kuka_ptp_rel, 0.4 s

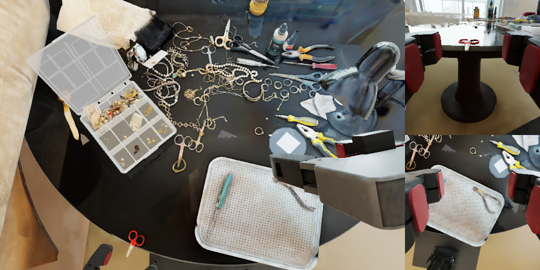R joints 58 90 -12 -96 -50 -74 -103, 363 -127 246, 30 6 -95, 17 -98 -1, 106. L joints -31 -55 147 -76 150 89 -144, 169 252 12, 91 -41 -9, -42 -91 -3, 106. Camera 253 93 753, 30 -3 -95, -2 -100 3

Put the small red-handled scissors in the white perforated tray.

L: PTP_REL {A1 -0.40, A2 -0.35, A3 -0.22, A4 1.13, A5 0.10, A6 0.39, A7 -0.64}
